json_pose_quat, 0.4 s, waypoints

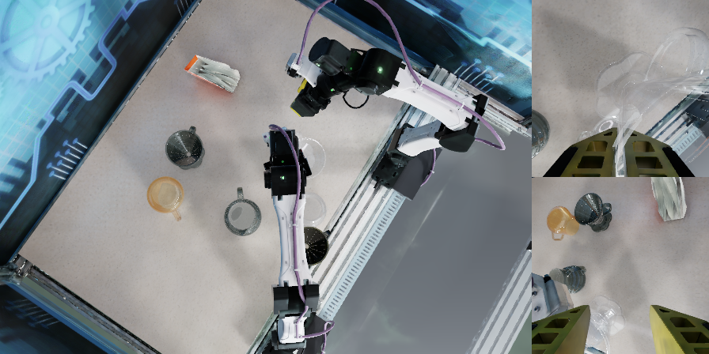R 308 -203 294, 47 38 -80, 15 -92 -35, 47. L 243 -76 191, 3 -33 -94, -62 -75 24, 4. Camera 191 149 1394, 7 -14 -99, -84 -54 1
{"right": {"position": [0.308, -0.203, 0.294], "rotation": [0.192, -0.948, -0.030, -0.253], "gripper": 0.047}, "left": {"position": [0.243, -0.076, 0.191], "rotation": [0.153, 0.933, -0.318, 0.069], "gripper": 0.004}}

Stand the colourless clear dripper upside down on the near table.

{"right": {"position": [0.283, -0.173, 0.292], "rotation": [0.272, -0.954, 0.025, -0.127], "gripper": 0.048}, "left": {"position": [0.252, -0.052, 0.244], "rotation": [0.145, 0.863, -0.417, 0.245], "gripper": 0.000}}
